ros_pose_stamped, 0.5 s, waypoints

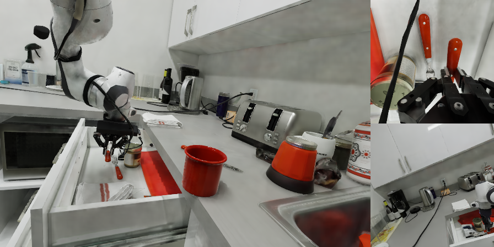R 681 93 -109, 8 20 -98, -69 71 9, 16. Camera 128 -400 222, 92 31 -23, 35 -92 16
pose: {position: {x: 0.6813, y: 0.0934, z: -0.1086}, orientation: {x: -0.370, y: 0.923, z: 0.079, w: 0.073}}
gripper: {position: 0.0160}

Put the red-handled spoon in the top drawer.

pose: {position: {x: 0.6905, y: 0.0930, z: -0.1629}, orientation: {x: -0.377, y: 0.920, z: 0.065, w: 0.086}}
gripper: {position: 0.0000}
